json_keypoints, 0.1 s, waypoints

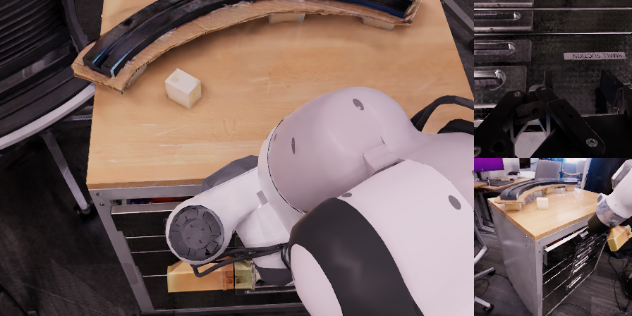R 522 215 -90, 47 -5 -88, 10 99 0, 49. Camera 47 231 871, 53 -8 -84, -15 -99 0
{"arm": {"points": [465.4, 221.3, 15.2, 518.4, 180.4, -90.2, 525.7, 249.3, -90.5]}}

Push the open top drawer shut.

{"arm": {"points": [508.3, 217.1, 15.7, 564.2, 177.3, -88.6, 570.5, 245.9, -88.6]}}
